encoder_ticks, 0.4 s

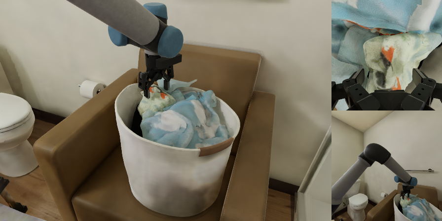R joints -206 -51 87 -126 -90 93, 675 -179 36, 0 0 -100, -88 48 0, 85. Camera -34 -466 467, 78 28 -56, 33 -94 0
-295,1472,3038,609,1024,3101,85

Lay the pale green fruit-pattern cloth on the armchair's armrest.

-296,1487,3043,589,1024,3100,85
